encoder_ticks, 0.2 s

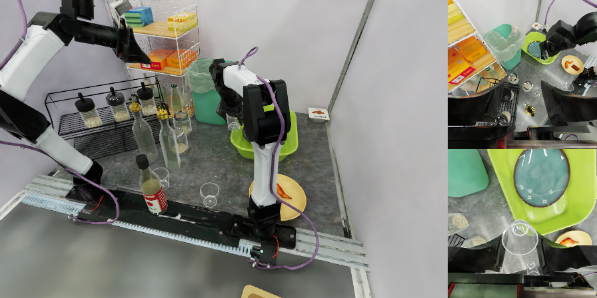R joints 32 104 95 -59 27 43, 364 -134 170, 53 -19 -83, -29 -96 3, 63. L joints -9 74 100 -52 36 16, 311 170 412, 64 -69 -33, -73 -68 1, 83. Camera -359 -259 682, 72 17 -68, 23 -97 0
2407,3231,3130,1373,2358,2539,63,1951,2891,3191,1459,2461,2230,83

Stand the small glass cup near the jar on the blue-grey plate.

2289,3298,3209,1486,2214,2271,40,1951,2891,3191,1459,2461,2230,84
